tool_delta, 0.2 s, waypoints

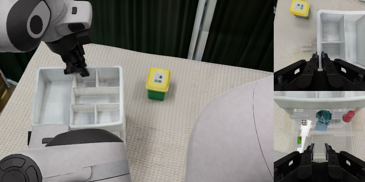R -150 676 246, -1 92 38, 100 0 2, 24. L -138 632 499, 25 97 1, 3 1 -100, 5. Camera 869, 0 82 57, 100 0 0

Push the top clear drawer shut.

R504500498500500500501 L500502500499501501495
